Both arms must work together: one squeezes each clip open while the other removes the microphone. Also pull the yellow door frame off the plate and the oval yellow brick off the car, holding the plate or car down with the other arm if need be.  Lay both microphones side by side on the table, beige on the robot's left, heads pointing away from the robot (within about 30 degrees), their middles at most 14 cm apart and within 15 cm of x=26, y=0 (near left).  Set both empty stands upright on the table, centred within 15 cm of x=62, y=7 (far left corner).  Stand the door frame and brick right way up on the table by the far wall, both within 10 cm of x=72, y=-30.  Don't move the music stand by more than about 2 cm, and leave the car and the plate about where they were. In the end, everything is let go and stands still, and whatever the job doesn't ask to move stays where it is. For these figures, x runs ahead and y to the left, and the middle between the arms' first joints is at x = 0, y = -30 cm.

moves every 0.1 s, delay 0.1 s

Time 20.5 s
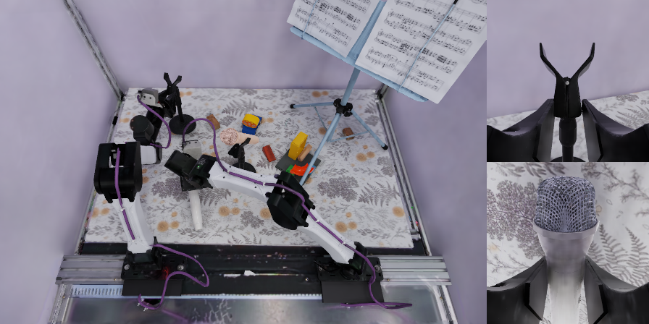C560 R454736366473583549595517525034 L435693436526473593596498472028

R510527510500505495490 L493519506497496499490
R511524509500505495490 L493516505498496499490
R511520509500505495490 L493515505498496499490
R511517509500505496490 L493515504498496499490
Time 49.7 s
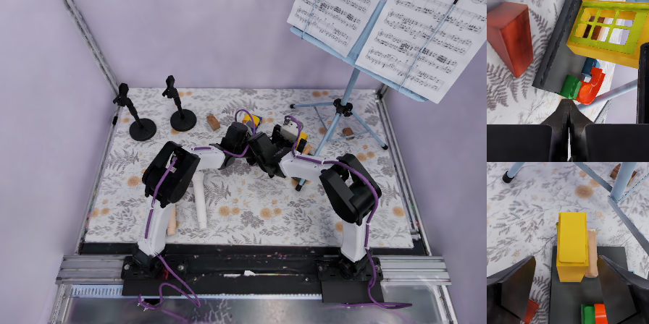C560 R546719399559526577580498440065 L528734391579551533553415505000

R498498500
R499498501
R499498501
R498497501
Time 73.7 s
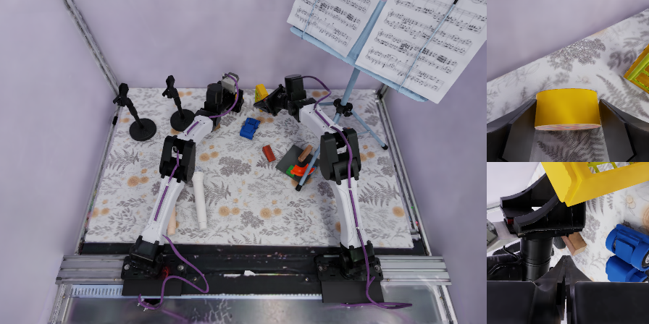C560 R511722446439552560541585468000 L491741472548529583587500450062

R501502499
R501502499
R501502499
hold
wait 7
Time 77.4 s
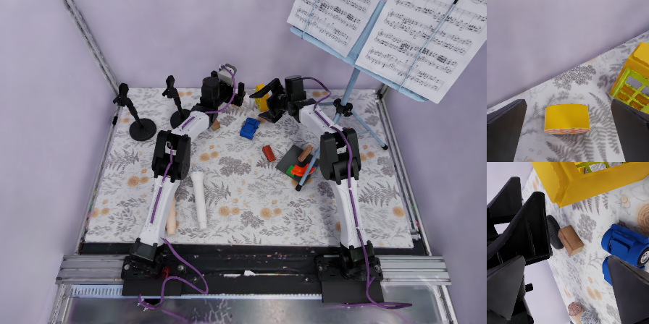C560 R512724446439553560541585467087 L491724470548520585587503450088

L496486500
L496483501
L496483501
L497482501
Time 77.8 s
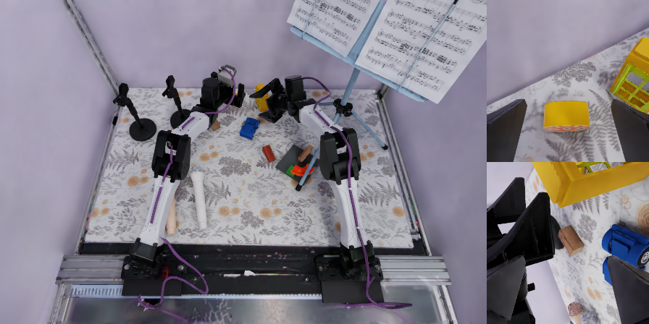C560 R512724446439552560541585467087 L490725469548521585587502450088

L498483501
L500488501
L501496500
L501504500
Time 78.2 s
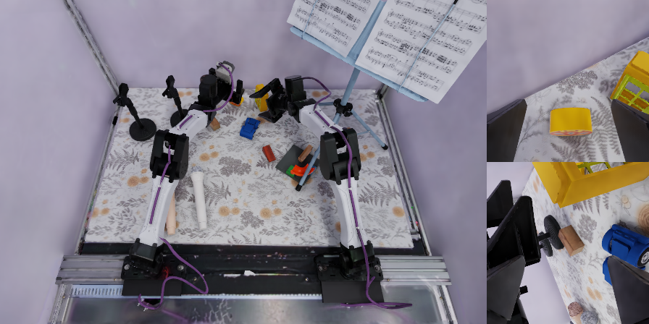C560 R512723446439552560541585467087 L489719470548518586587503451088

L501507500
L501507500
L501507500
L501507500
L501506500
L501506500
L501506500
L501506500
L500506500
L500506500
L500506500
L501506500
L501506500
L500505500
L500505500
L500504500
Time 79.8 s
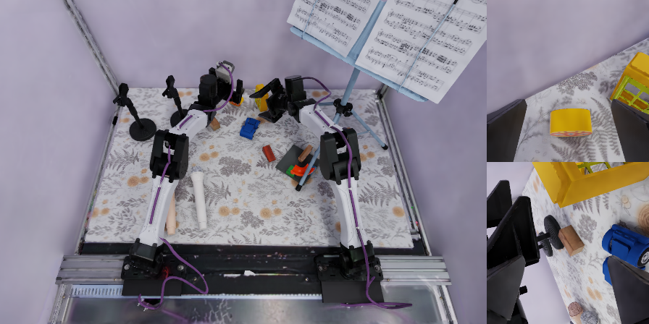C560 R512723446439552560541585467087 L489719470548518586587503450088

L500502500
hold
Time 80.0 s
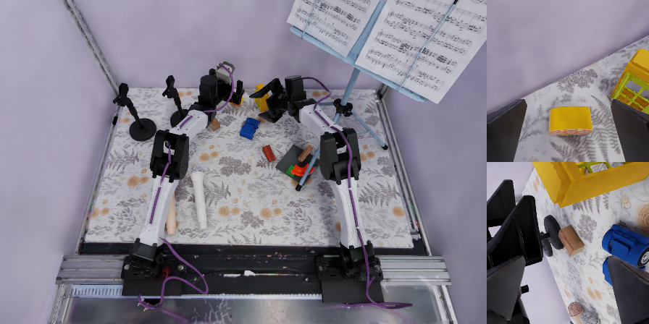C560 R512723446439552560541585467087 L489721470548518586587503450088

done
